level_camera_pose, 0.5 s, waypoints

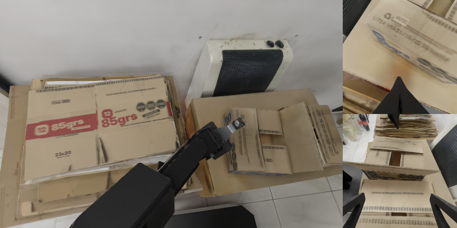R 616 524 212, -82 58 -2, -5 -2 100, 99. L 239 621 186, 55 75 36, 53 2 -85, 0. Camera 733, 10 92 39, 99 -11 0
R654631303418558498495498600099 L560655296555575536553502415000

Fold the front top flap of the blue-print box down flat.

R644646301415553494493499600100 L561659295555576534553500415000
